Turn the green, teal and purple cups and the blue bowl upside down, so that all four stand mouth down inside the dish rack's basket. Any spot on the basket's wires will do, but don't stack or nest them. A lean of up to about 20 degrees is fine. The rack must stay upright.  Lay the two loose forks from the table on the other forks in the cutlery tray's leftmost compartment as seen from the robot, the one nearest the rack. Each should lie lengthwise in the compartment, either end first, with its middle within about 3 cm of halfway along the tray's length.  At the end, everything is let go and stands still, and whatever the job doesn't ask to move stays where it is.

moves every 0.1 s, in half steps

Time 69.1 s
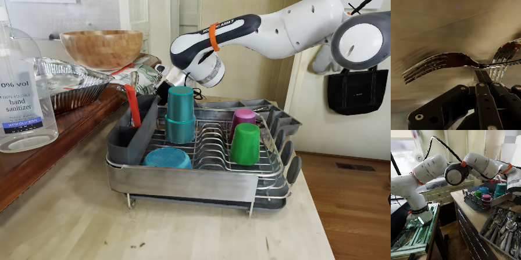C526 R458597451443579477515482403000e589516399

R484514504
R496512505
R508510507
R520508512
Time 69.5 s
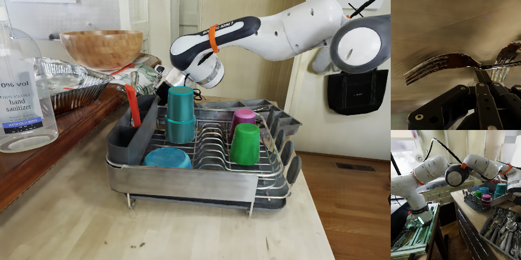C526 R457598451442578477515482403000e589517399

R532508517
R541504521
R546504523
R550504521
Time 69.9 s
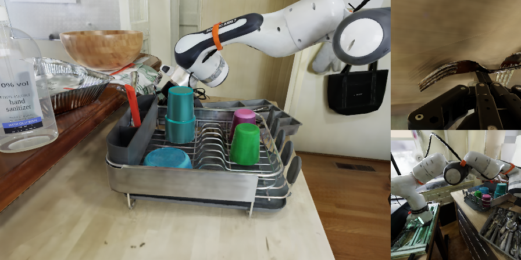C526 R462598455443578477515482403000e591513402

R552504520
R552504517
R553502514
R552502513
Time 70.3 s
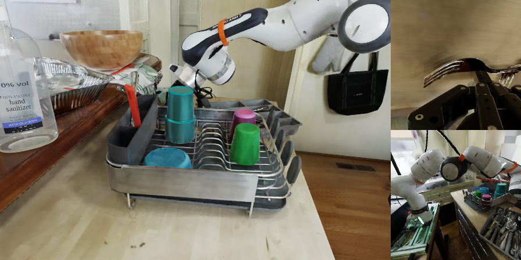C526 R469598458443578476515482403000e594507404

R551502511
R548482508505498502500
R544462506506494503500
R537458496520466498500
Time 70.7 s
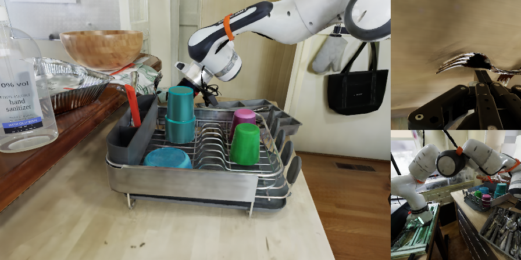C526 R474595460443579476518484403000e596502405

R532460487531440495500
R528472480542412489500
R524478485549398485500
R516484491550396487500
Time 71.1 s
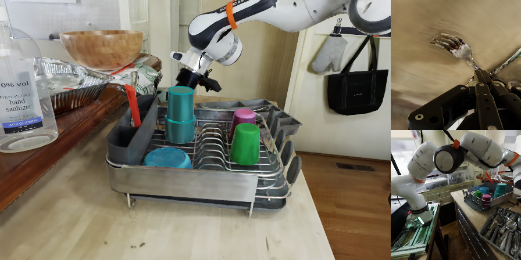C526 R480589456460587471556498417000e597499404

R504490495551398488500
R495502498544414492536
R488510499536428494536
R485516506524454498533
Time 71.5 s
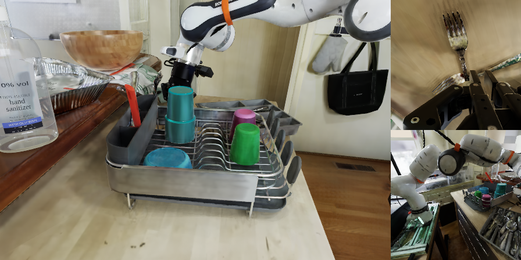C526 R482586454477594475585507447015e594502402

R484516509514472501525
R486516512508486502516
R488514511505490502508
R489512508504492503500
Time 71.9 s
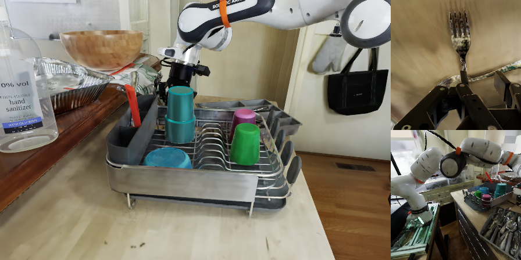C526 R482587455480595477588507453036e593505402

R487510505504494503500
R486508503504496503500
R489504501
R493500499
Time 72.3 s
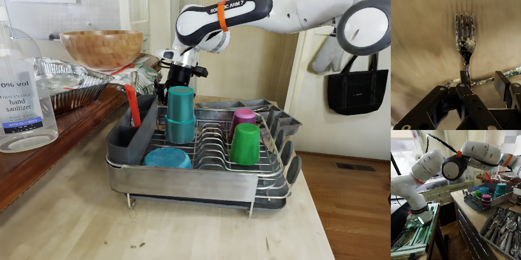C526 R481588455480596479589509456036e592508402

R496496500
R500496500
hold
hold
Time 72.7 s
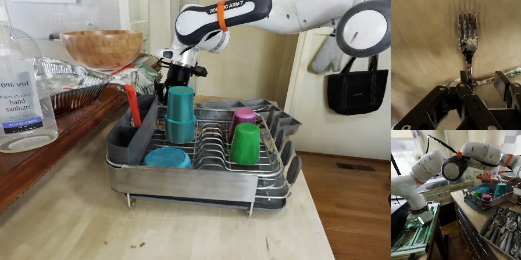C526 R480588456479595479589509456036e592509402

hold
hold
hold
hold
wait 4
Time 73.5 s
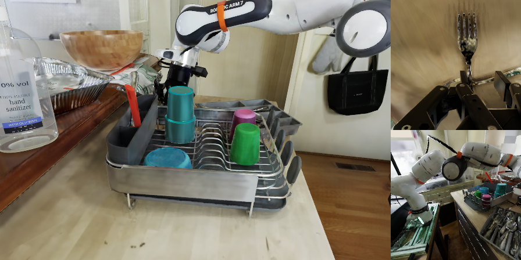C526 R480588456479595478589509455036e592509402

hold
R501496497
R499496498
R499496498
R490504499504510500500
R483514498509520500500
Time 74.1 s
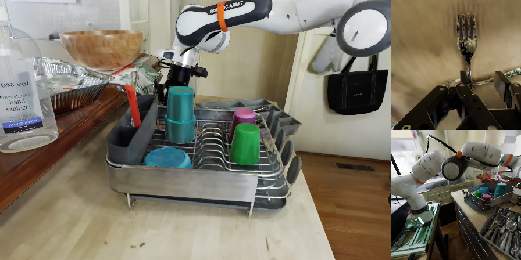C526 R480588456479595478589509455036e592509402

R478526498511524499500
R479534495512524496500
R485536497509518495500
R487536500509512495500
